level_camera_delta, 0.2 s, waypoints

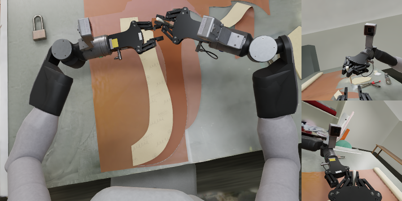R 17 567 369, -92 11 38, 31 -41 86, 7. L 12 621 364, 98 -15 16, 19 18 -97, 27. Camera 851, -1 96 27, 100 1 0

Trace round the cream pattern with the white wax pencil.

R500497500502500499493 L503493501496500496501
